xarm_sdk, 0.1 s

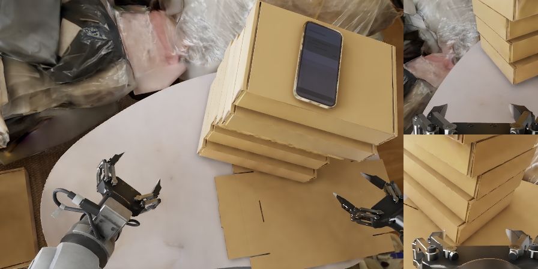R 298 -337 124, 72 34 -61, 49 -87 10, 88. L 352 144 128, 68 -42 -59, -60 -79 -12, 88. Camera 158 211 858, 33 -25 -91, -9 -97 23
right.set_servo_cartesian([297.7, -337.1, 124.3, 170.4, -52.1, 37.0])
right.set_gripper_position(850)
left.set_servo_cartesian([351.6, 144.5, 128.0, -168.2, -52.6, -46.4])
left.set_gripper_position(850)

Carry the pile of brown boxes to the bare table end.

right.set_servo_cartesian([301.9, -342.6, 107.9, 167.8, -50.8, 43.5])
left.set_servo_cartesian([371.0, 125.9, 111.3, -165.5, -51.1, -57.6])
